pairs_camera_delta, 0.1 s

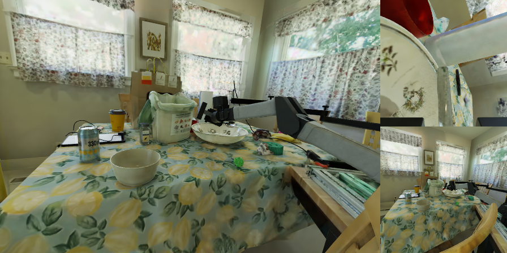R 165 -30 944, -12 1 99, 37 -93 6, 9. Camera 276, 7 -97 -22

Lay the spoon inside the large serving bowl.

position x=-17 y=+51 z=+18 rotation rx=-5.6 ry=-8.4 rz=+1.7 grip=-9
